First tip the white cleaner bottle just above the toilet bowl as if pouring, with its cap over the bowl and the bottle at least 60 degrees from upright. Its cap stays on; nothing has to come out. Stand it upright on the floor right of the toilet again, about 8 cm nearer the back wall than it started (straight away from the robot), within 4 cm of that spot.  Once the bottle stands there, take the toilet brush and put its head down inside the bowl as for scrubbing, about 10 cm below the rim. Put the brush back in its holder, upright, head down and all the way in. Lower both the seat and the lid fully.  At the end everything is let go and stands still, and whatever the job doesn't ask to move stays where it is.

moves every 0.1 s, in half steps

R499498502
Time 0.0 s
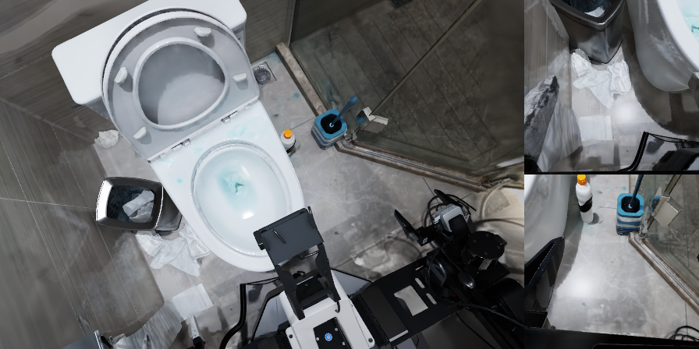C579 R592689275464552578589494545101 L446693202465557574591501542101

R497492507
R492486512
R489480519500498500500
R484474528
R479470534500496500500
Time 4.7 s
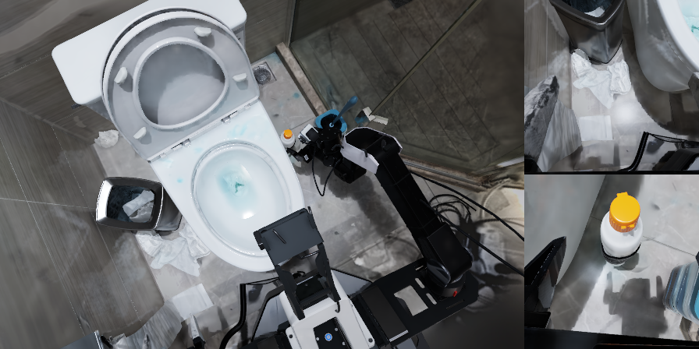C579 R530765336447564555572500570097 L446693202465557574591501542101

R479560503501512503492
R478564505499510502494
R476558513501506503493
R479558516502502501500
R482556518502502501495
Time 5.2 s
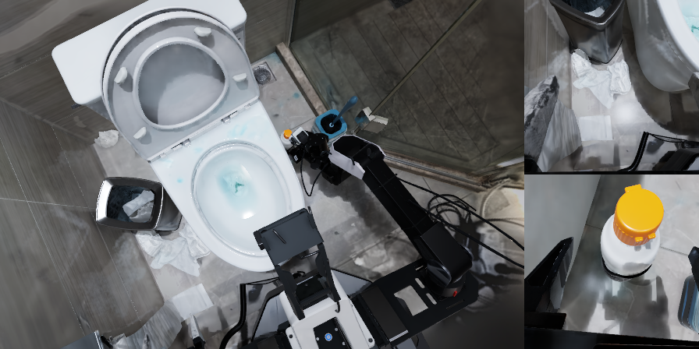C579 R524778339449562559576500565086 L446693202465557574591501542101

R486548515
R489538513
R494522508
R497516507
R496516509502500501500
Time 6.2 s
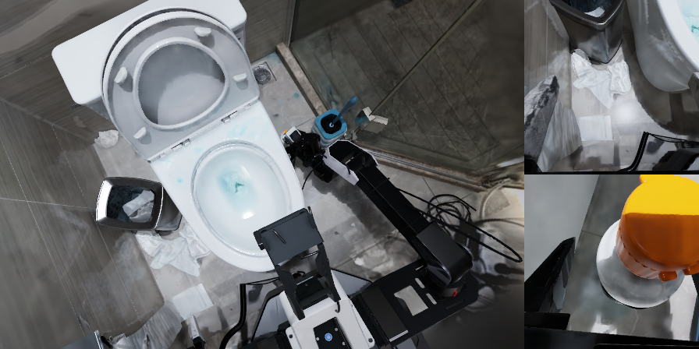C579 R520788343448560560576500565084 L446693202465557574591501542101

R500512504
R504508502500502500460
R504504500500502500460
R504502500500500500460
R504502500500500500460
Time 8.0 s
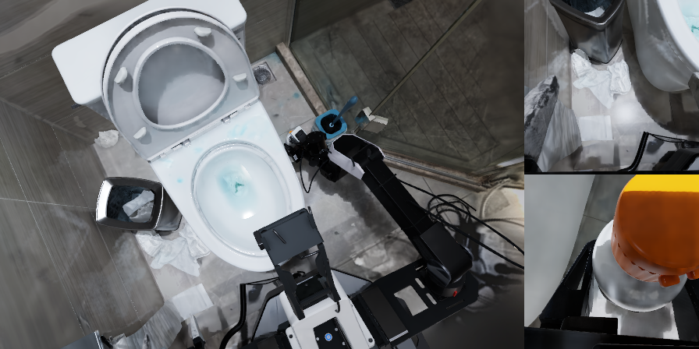C579 R525782339451566556575501566049 L446693202465557574591501542101

R507336537514502507490
R508342526514498502490
R506346520514496498490
R503346517519492493490
R498344513523490489490
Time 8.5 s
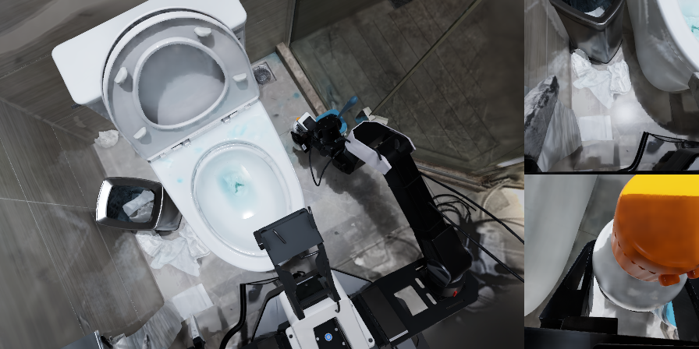C579 R529749342452565559572491569049 L446693202465557574591501542101

R493344510527488486490
R484344501528484484490
R479350497528482484490
R479358497530484483490
R480370495528484483490
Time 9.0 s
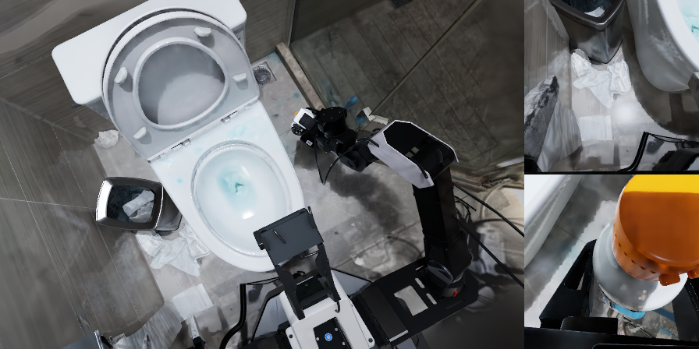C579 R528722340456564563555464575049 L446693202465557574591501542101

R478378490527482482490
R477388489528482483490
R472392489529482485490
R471404482528482484490
R471416477526482484490
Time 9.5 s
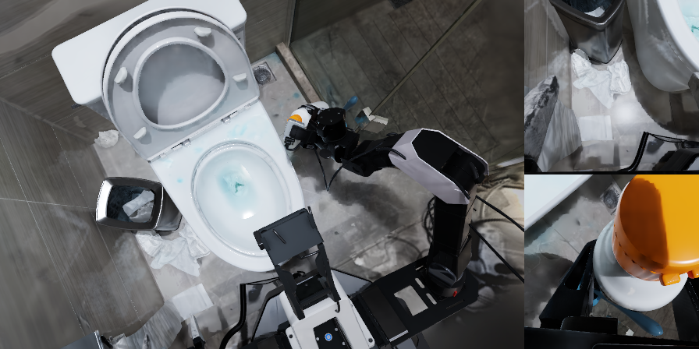C579 R524705333458561567530440574049 L446693202465557574591501542101

R470428474526482484490
R469438472526482484490
R467452466524482483490
R465464463524482483490
R465478458524482483490
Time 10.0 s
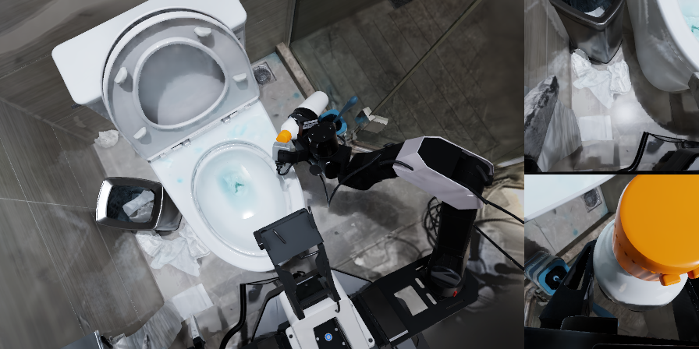C579 R517698324458557570501423563049 L446693202465557574591501542101

R464488456522482482490
R461500452520482481490
R458502453522482482490
R456510452522482482490
R456516452520482481490
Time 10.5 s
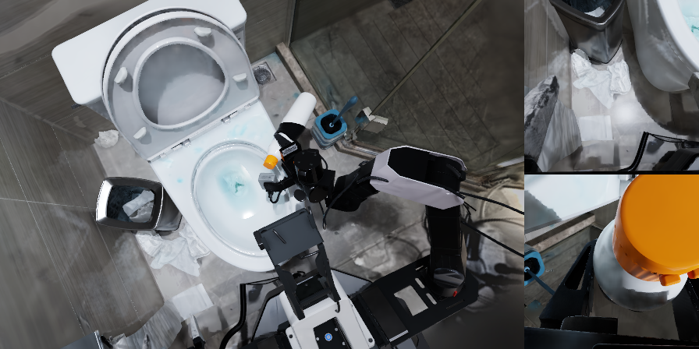C579 R508702312457553573473415546049 L446693202465557574591501542101

R457526455518484482490
R458528458519488485490
R462528464518490486490
R466526470511492490490
R472518480510494494490
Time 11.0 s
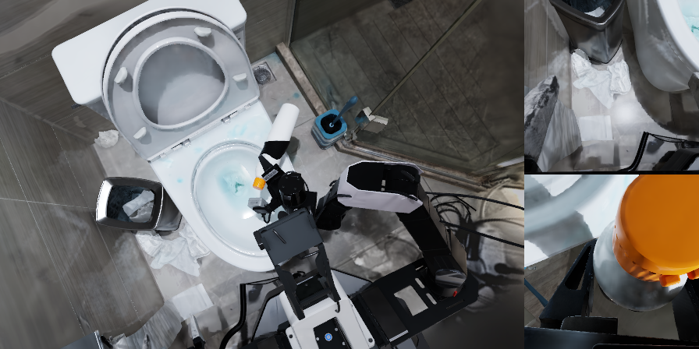C579 R501711303457552574454417531049 L446693202465557574591501542101

R481498493509498500490
R485492495506500501490
R485492495506500501490
R482492496508500502490
R484492497506500501490
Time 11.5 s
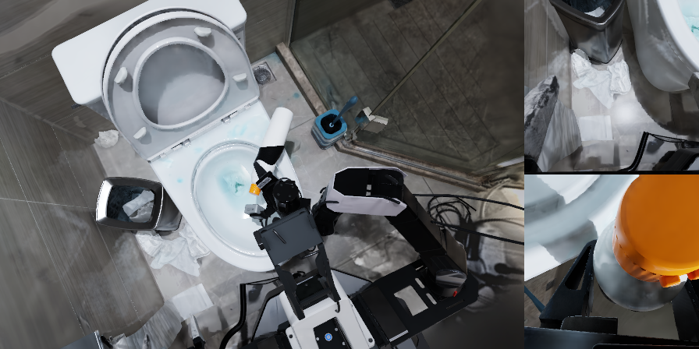C579 R498715300457550575448418525049 L446693202465557574591501542101

R486492498505500503490
R486488498505500503490
R487490496505500503490
R486488498505500503490
R488484501505502504490
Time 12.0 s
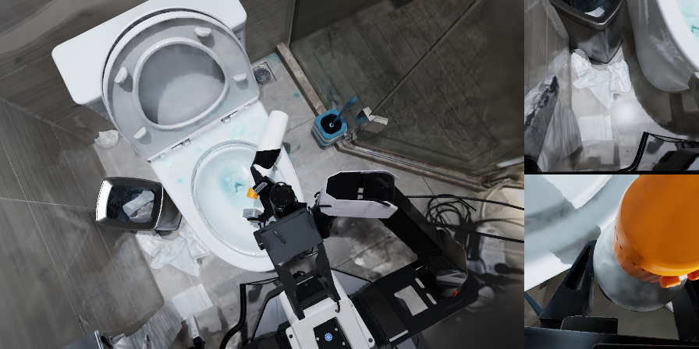C579 R496718298457550575445420522049 L446693202465557574591501542101

R493480505504504506490
R495478506503504508490
R495478506501502507490
R495478506502502505490
R495478506502502505490
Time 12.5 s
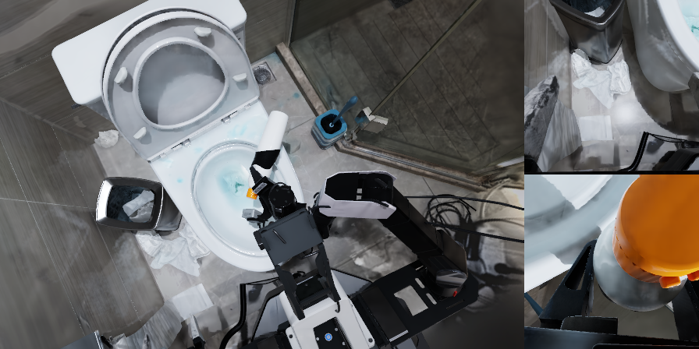C579 R495718298457549575445419522049 L446693202465557574591501542101

R495478506502502505490
R497486505
R499494502
R500498500
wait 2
R514482513494504508490
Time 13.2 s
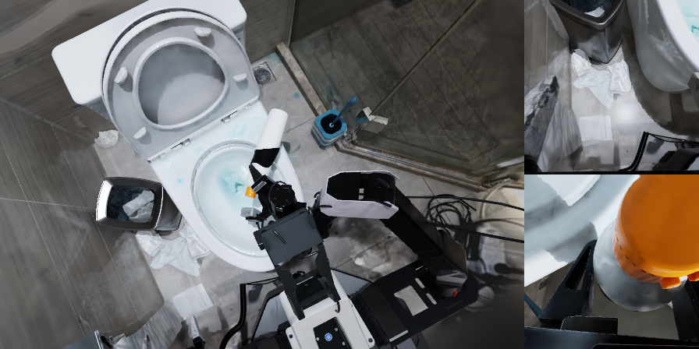C579 R495715298457548576447418522049 L446693202465557574591501542101

R527464526489510514490
R538450541487512518490
R542446547486514520490
R548450548484514519490
R548452548484514519490
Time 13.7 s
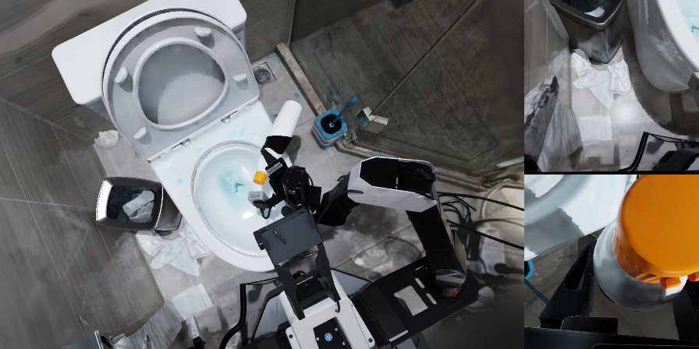C579 R502705305455551574464414538049 L446693202465557574591501542101

R548458552483518521490
R548462557482520524490
R546470558482520524490
R544472561482522524490
R542478560482522524490
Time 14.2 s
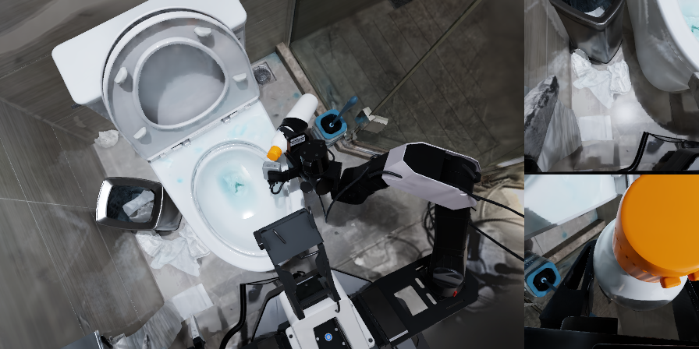C579 R512697318455555571494419559049 L446693202465557574591501542101

R542482560482522524490
R538492559482524524490
R538498560482524524490
R532512558482522524490
R529522559482522523490
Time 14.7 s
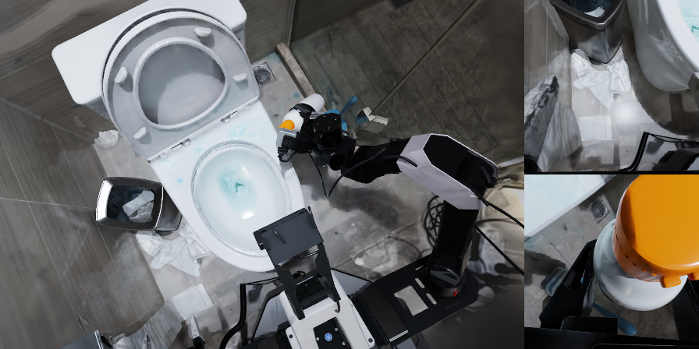C579 R519697331455557569525434571049 L446693202465557574591501542101

R524538556482522523490
R521552552480522524490
R517564548481520522490
R514566549481520520490
R511570545483518521490
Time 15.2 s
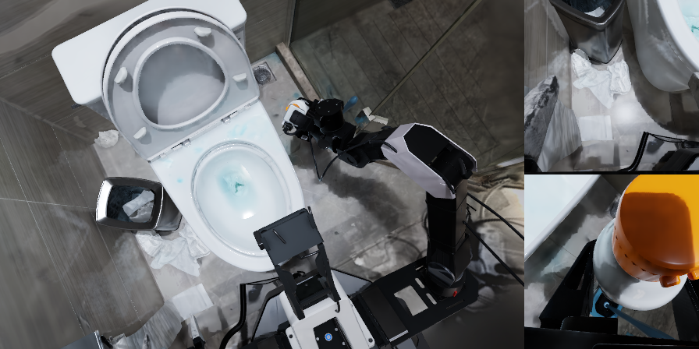C579 R522709341454559566550456575049 L446693202465557574591501542101

R509570542484516519490
R506574538485516517490
R504574538485516517490
R503574535486514515490
R503576535486514515490
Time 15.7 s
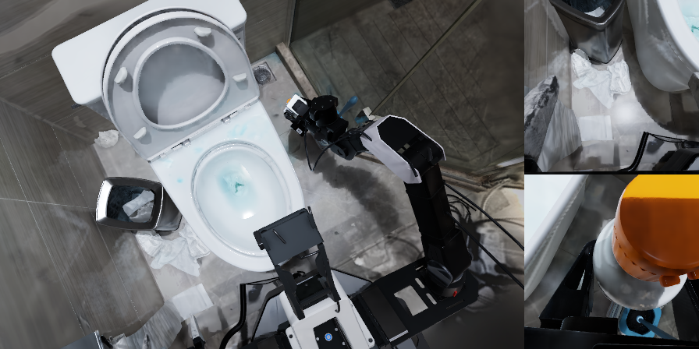C579 R521725349452560564565476572049 L446693202465557574591501542101

R503576535488512516490
R502576532489512514490
R501576530488512512490
R500576529488512512490
R497576525490510511490
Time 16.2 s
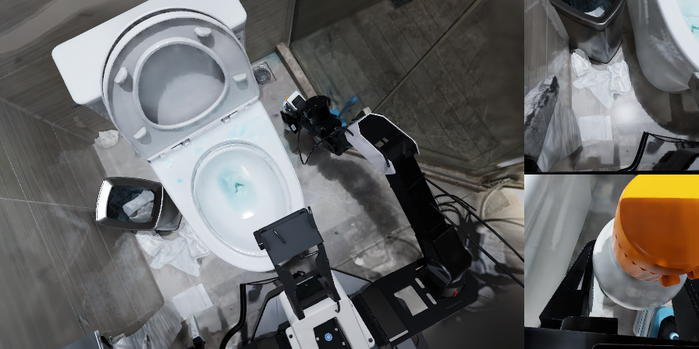C579 R519742355450561562574492567049 L446693202465557574591501542101

R497578525491508509490
R494580522491508509490
R495580520492508507490
R491580514494504504490
R489580510
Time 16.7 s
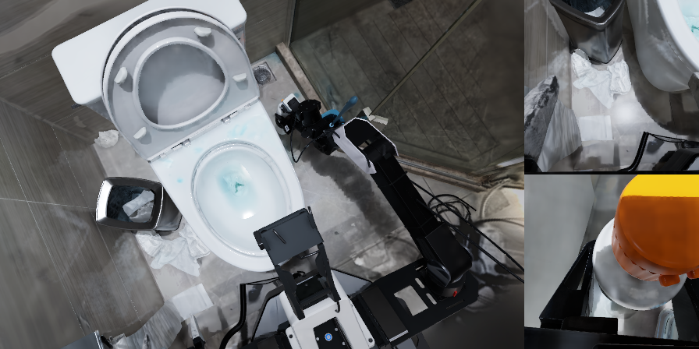C579 R516759359450561561577499564049 L446693202465557574591501542101

R488580507
R486578506
R488580506
R488576503
R494552499
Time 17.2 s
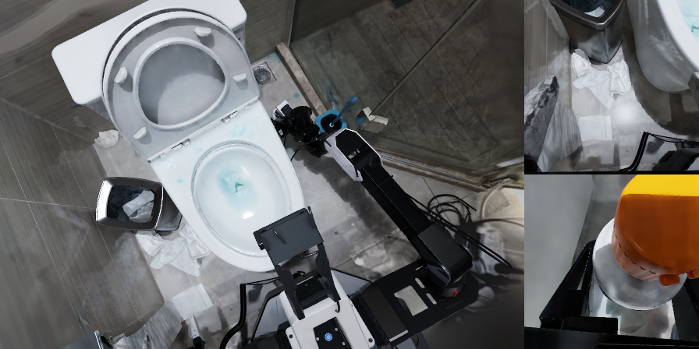C579 R513775361450561561577499564049 L446693202465557574591501542101

R496544498
R496538503
R496538503
R500534500
R501530498
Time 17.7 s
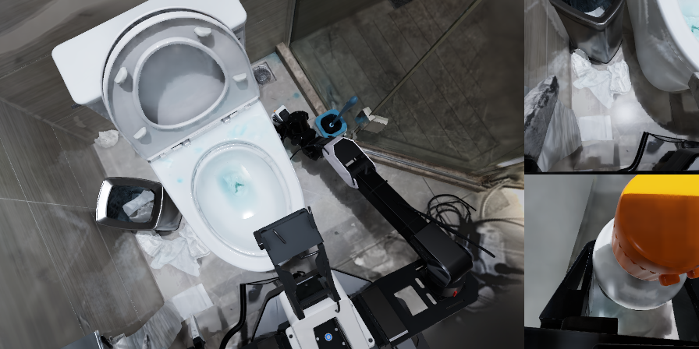C579 R511785360450562561577500564049 L446693202465557574591501542101

R500522500
R499518502
R500516500
R502516501
R502518501
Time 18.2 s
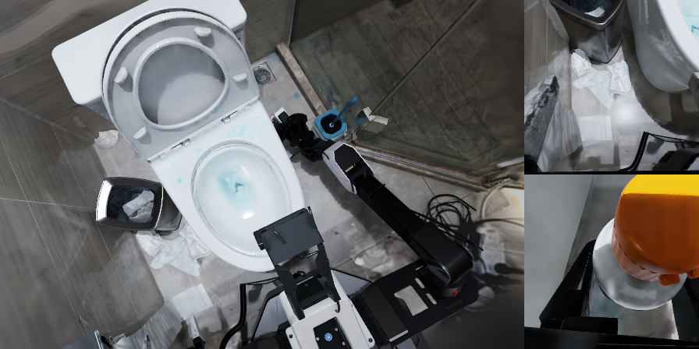C579 R511789360450562561577500564049 L446693202465557574591501542101

R502514501
R503510499499502502530
R505510498498502499530
R506510496498502499524
R508516493496500498506
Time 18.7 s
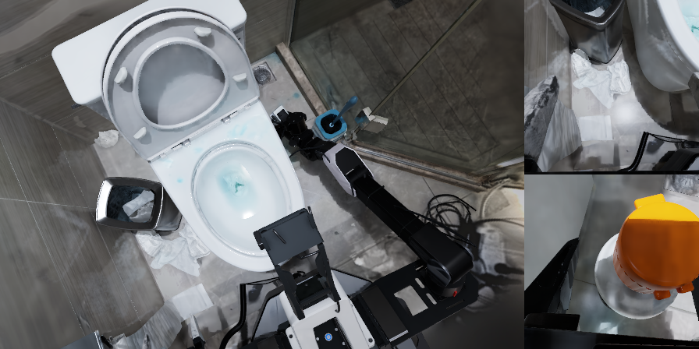C579 R509786362449558563577499563077 L446693202465557574591501542101

R513528486493500497500
R514526489493502497500
R511520492495502496500
R507512495
R503504499
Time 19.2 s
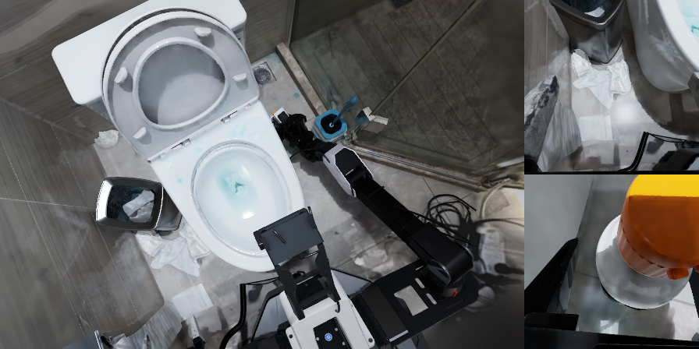C579 R510790360450561562578500563078 L446693202465557574591501542101

hold
hold
hold
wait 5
R511486486
R515484483
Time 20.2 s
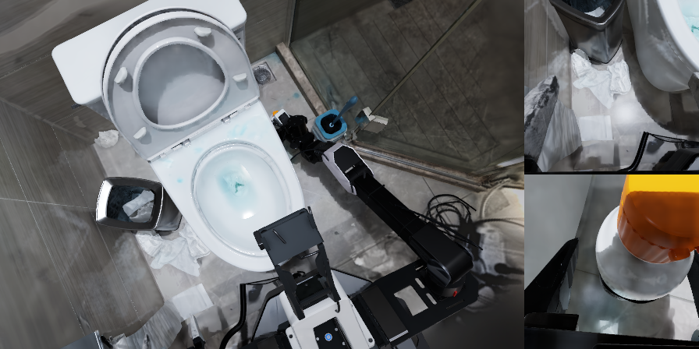C579 R512790359450561562578500563078 L446693202465557574591501542101

R524466474
R526448468
R532440462
R533440460
R531440459
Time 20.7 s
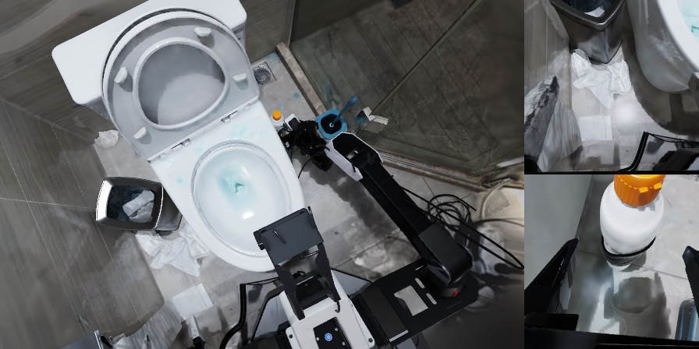C579 R519781352451561562578500562078 L446693202465557574591501542101

R531438459498502499500
R533434460498504499500
R535420459499508502500
R541410456497510501500
R546398456498512499494
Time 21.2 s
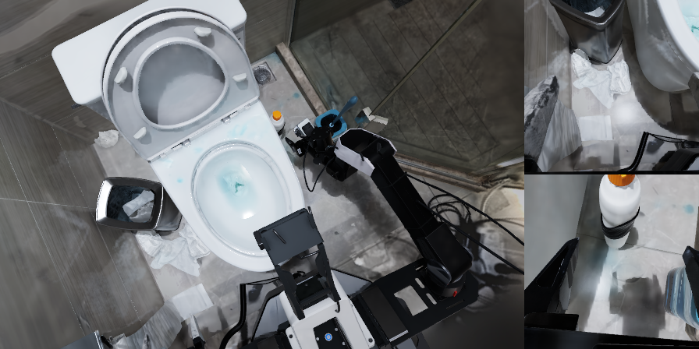C579 R530763341456563564582500557077 L446693202465557574591501542101

R549390459498514499494
R549394468500516500494
R550400475500518500500
R550416484501518503495
R548426492501518503500
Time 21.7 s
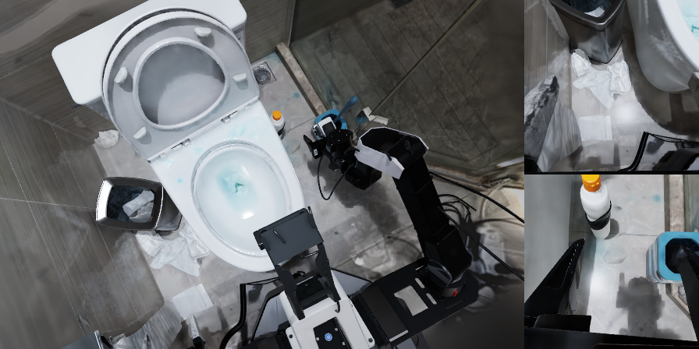C579 R541743335466564569590500544069 L446693202465557574591501542101

R553440501502520501495
R556446507504522502500
R561452516506524501495
R564458520504524500500
R558466522504522500495
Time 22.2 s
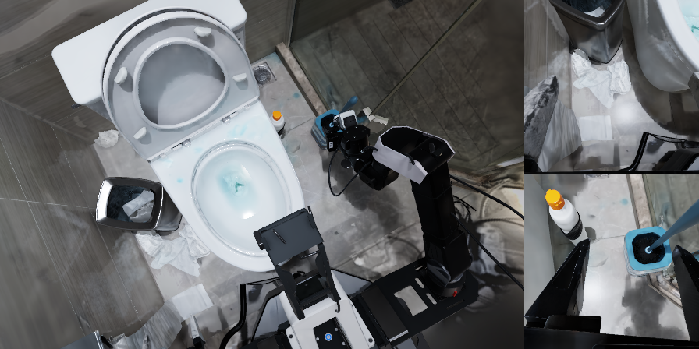C579 R554731337479561576596500527061 L446693202465557574591501542101

R552470521504520500500
R541476516504516502500
R527486509502508501500
R522488506503508499500
R522490506503508499500
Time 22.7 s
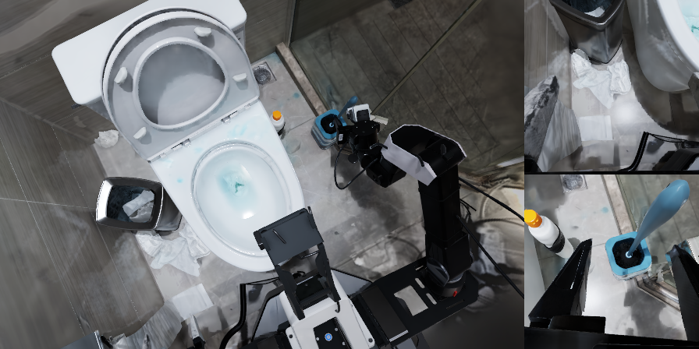C579 R563726341489559580599500514058 L446693202465557574591501542101

R522490506502508501500
R520490505500506500500
R518490504501506498500
R517490506502506501500
R517490506502506501500
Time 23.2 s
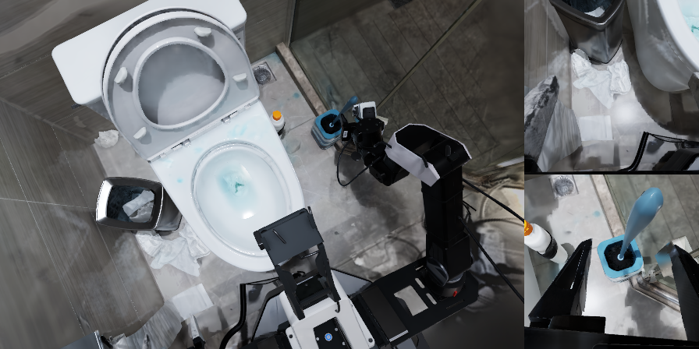C579 R567724342492558581600500509058 L446693202465557574591501542101

R517492506502506501500
R510494503
R506496501
R503496499
R503496499
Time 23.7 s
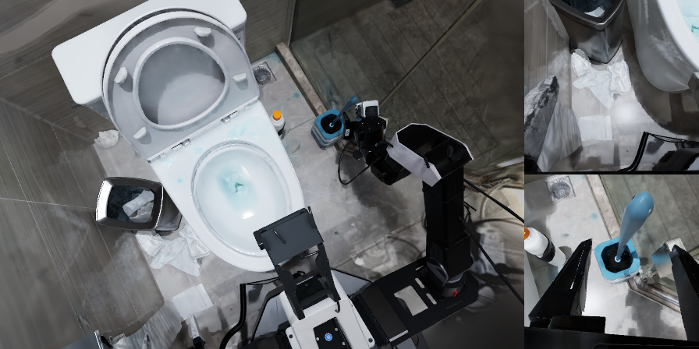C579 R568724343494558581600500507058 L446693202465557574591501542101

hold
hold
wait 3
R499514520
R500528538
R499536544
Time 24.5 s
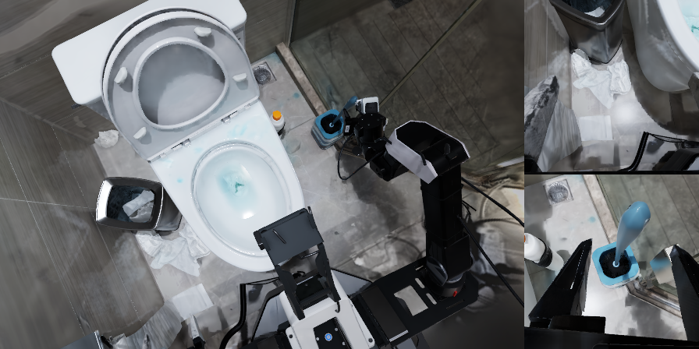C579 R569725346494557582600500506058 L446693202465557574591501542101

R500534538
R498528532
R498516519
R497514516
R498514517
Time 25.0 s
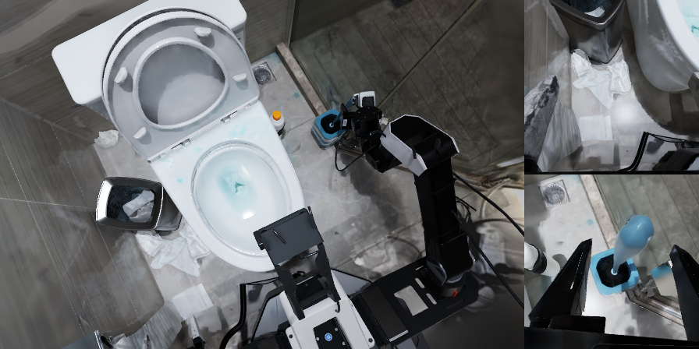C579 R569730353495557582600500506058 L446693202465557574591501542101

R498514517500498500500
R498514514
R498512514
R498512514
R498512514
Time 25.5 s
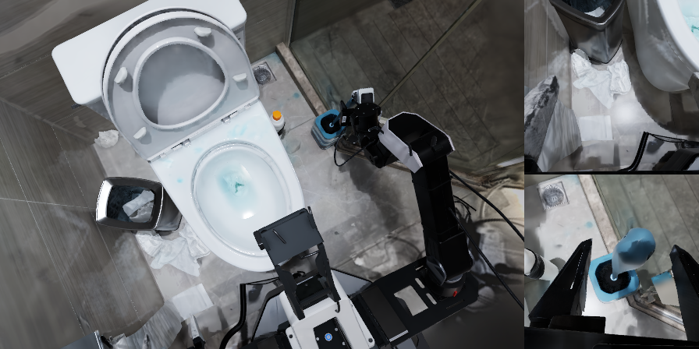C579 R569733356495557582600501506058 L446693202465557574591501542101

R497510510
R497506505500498500460
R497502501498498499460
R497502501500498500460
R497502501500498500473
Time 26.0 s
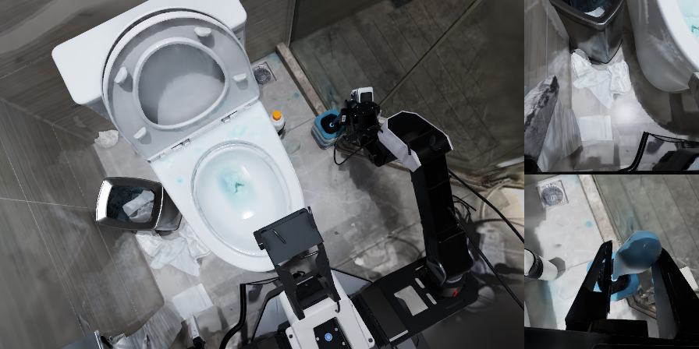C579 R569734357495558581600500506028 L446693202465557574591501542101

R497502501500498500474
R497502501500500500474
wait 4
R500476500
R501450498
R500426500
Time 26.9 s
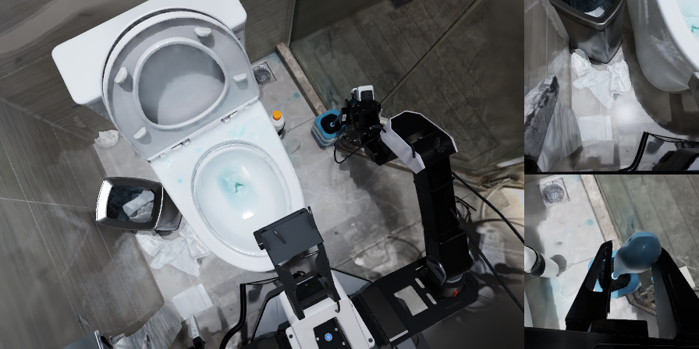C579 R568732356494559580600500507028 L446693202465557574591501542101

R498410504
R500406504
R502406505
R501390507
R499378506
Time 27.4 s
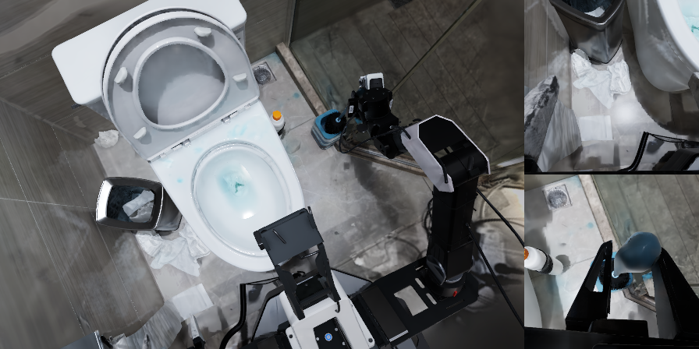C579 R569712355495561579600499507028 L446693202465557574591501542101

R495360506508496502490
R491352505508494502490
R488350501507494503490
R485350499509492504490
R481352493509488504490
